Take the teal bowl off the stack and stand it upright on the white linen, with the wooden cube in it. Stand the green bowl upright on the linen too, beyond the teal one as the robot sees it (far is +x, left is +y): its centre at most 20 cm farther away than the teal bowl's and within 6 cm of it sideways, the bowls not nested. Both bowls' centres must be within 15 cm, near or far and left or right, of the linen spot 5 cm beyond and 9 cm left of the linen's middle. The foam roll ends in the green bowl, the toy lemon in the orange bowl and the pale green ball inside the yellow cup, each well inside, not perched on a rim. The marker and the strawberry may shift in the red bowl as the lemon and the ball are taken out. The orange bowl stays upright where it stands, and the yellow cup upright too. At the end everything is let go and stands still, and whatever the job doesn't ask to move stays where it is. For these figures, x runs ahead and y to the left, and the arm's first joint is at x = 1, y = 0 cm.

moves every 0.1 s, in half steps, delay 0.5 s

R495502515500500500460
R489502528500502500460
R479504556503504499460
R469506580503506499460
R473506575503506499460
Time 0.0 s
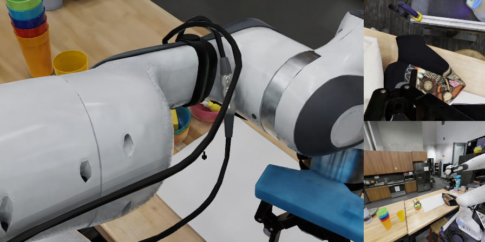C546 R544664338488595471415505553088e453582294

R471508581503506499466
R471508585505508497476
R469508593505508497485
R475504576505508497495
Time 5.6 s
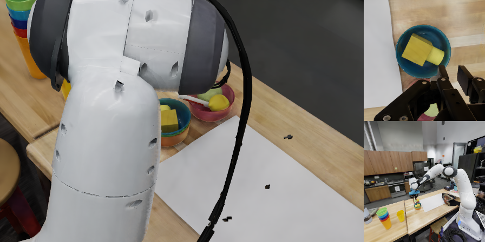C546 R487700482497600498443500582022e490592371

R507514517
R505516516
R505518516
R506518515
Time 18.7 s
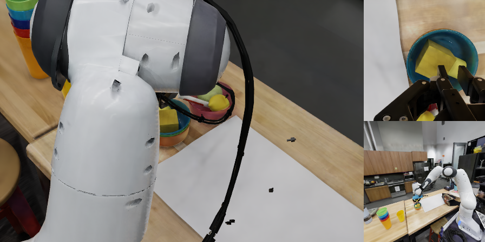C546 R490716475500600501444499583023e490592371

R487528525
R492526516
R494526511
R496526507
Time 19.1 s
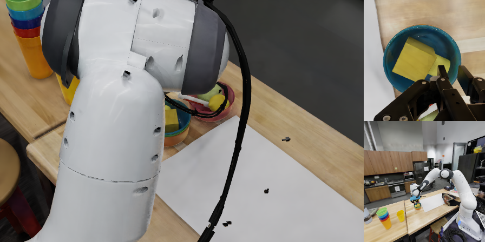C546 R487720483499600501444499583023e491598378

R494528506
R494524506
R493520508
R492514510
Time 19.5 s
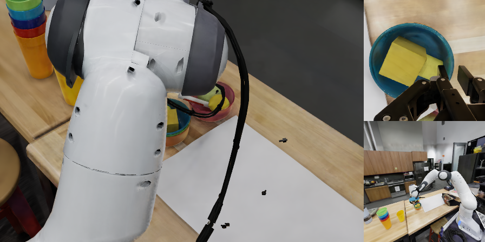C546 R487723485499600500444499583023e491601381

R492510510
R492508510
R492508510
R493508508
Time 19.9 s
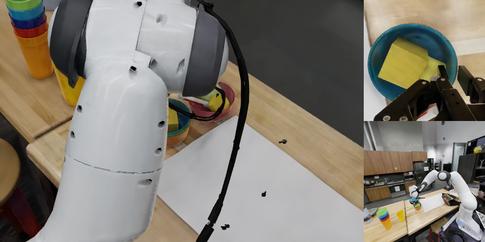C546 R487726485499600499444500583023e491602382

R494506506
R499504504
hold
hold
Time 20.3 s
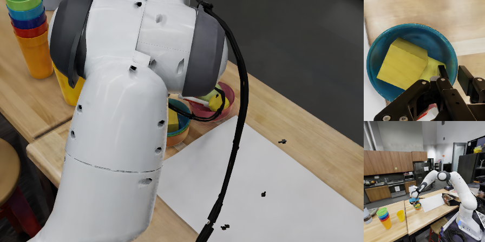C546 R487726485500600499445501583023e491603382

hold
hold
hold
hold
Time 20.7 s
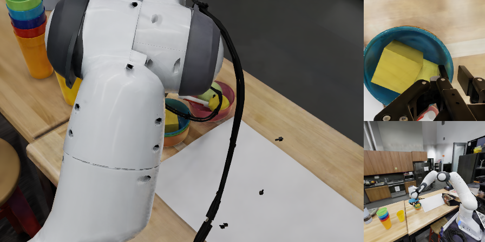C546 R486727486500600499446501584023e490603383

R499500497501498503477
R499500497501498503477
R499500497499498502480
R499500496499498502490
R499500496
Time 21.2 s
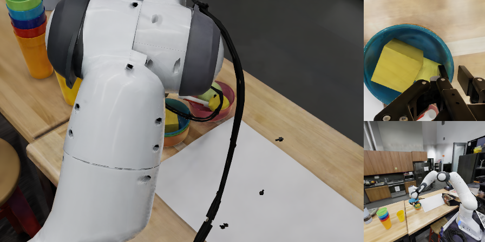C546 R486727486501600499446501584023e490604383

R499500496
R499500496
R497500495
R497500495
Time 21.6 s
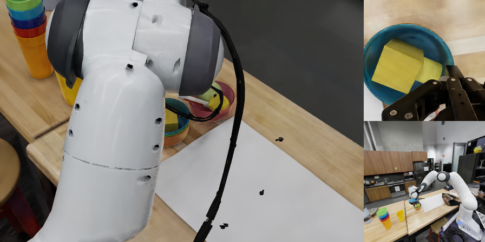C546 R486727487501600500446501584003e490604383

R497500495
R499500497
hold
hold
hold
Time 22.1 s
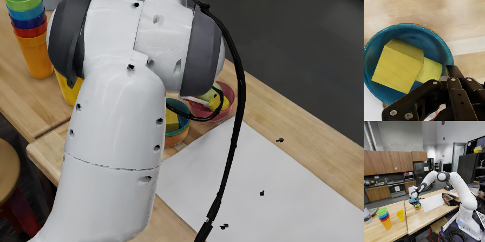C546 R486727487500600500445500584003e490604383

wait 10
R498494493
R499486491
R499474491
R498462493
R499444497
R501428498
R503410492
R507400485
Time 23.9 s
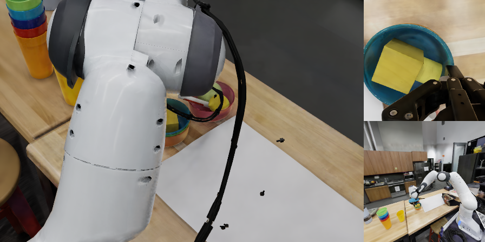C546 R486727486499600499445500584003e490603383

R517408461
R525420439
R529436425
R533458414
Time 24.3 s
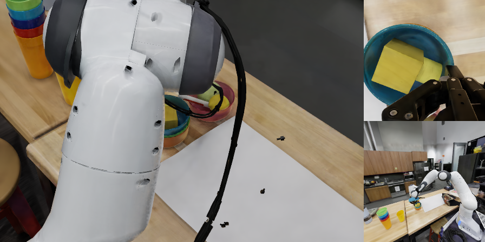C546 R486722485499600499446500584003e490600380

R535474408
R535486408
R534500412
R533508414505500497498
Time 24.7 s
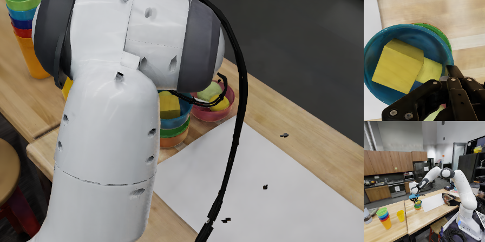C546 R489710480499600499445500584003e489593373

R532512418505500497498
R532520422507500498498
R533526427508498496498
R532528435508498496498
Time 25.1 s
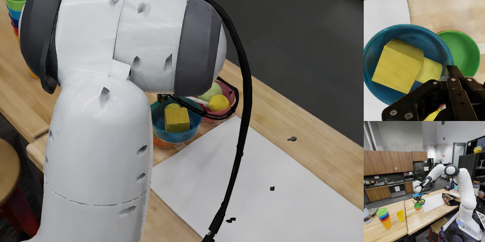C546 R493710468499600497446502584003e489587365

R525514458508498496498
R520514473507498498498
R517514487507498498498
R515516494505500497498
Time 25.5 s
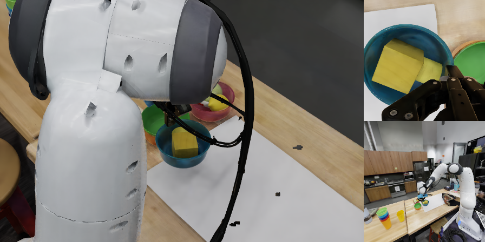C546 R498715454499600497446502584003e489584358

R513516498505500497498
R513514504505498497498
R513514513505498497498
R511514518506498496498
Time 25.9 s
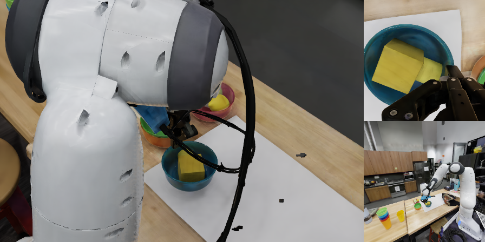C546 R501722444499600497446502584003e489582356

R511514523506498496498
R511516523506498496498
R511516523506498496498
R511512523504496495498
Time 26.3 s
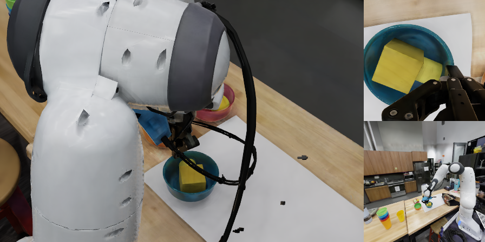C546 R501724441498600497446502584003e489582356

R511506525504496495498
R513502525504496495498
R513500525504496495498
R513500525504496495498
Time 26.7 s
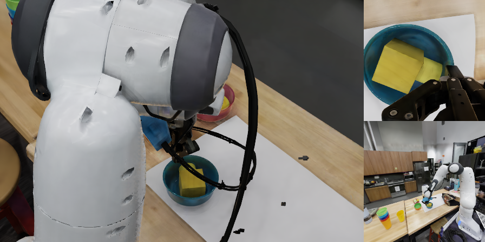C546 R501727441498600498447501585003e490583357

R513500525504496495498
R511500525504498495498
R506500521
R501500515
R497500508
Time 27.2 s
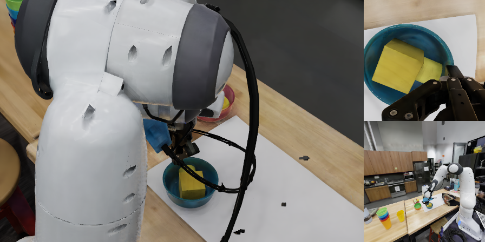C546 R501728441498600498446501584003e490584358

R497500503
hold
hold
hold
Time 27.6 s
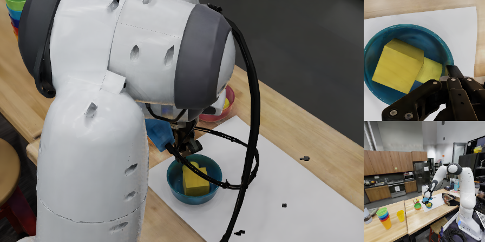C546 R503728443500600499445500583003e491584359

hold
hold
R501500498500500500520
R501500498500500500520
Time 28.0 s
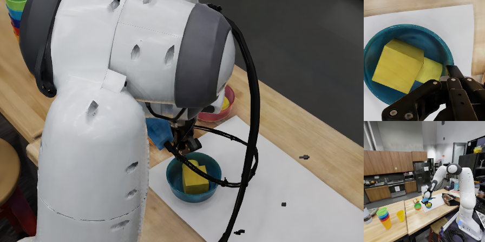C546 R503728444500600500445500584003e491584359

R501500498500500500518
R501500498500500500508
hold
hold
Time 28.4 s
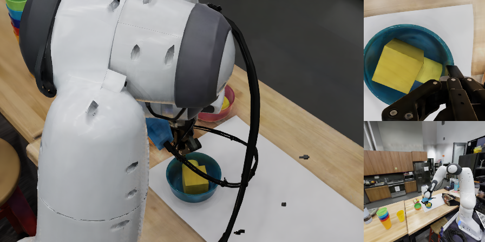C546 R503728444500600500445500584004e491584359

hold
hold
hold
hold
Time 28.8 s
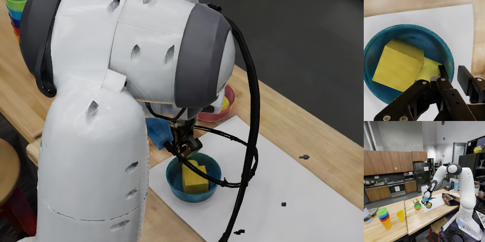C546 R503728444500600500446500584022e490584359

hold
R499488497
R499474497
R494454511
R487436525500498500500
R475436549
R460446569497496503500
R452460581497496503500
R449476588496496505500
R452492594494496504500
R454504599494494504500
R468508578494496504500
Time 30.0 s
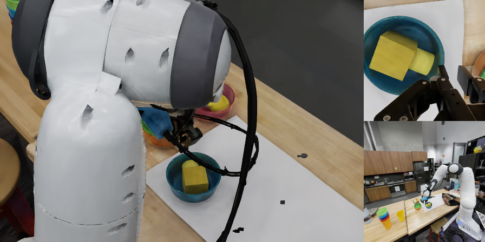C546 R502721450502600501444500583022e489584358

R467514580495496503500
R468514582495496503500
R464514589495496503500
R468512576495496503500
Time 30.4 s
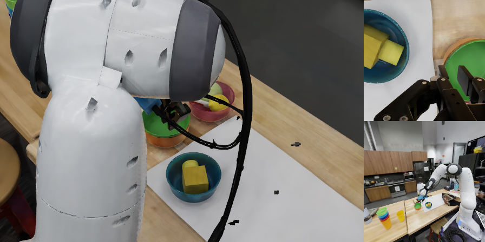C546 R495717462501600502442499581022e488586363

R471520568496496501500
R476524559496498501500
R478526552
R483524545
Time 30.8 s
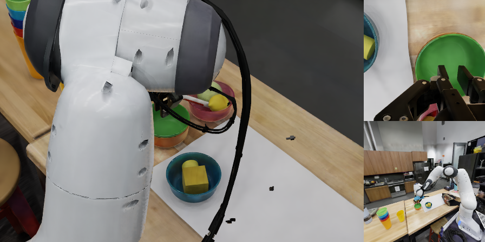C546 R491719472501600502440499580022e489591370

R487520538494498500500
R491518527
R496518520
R498518512
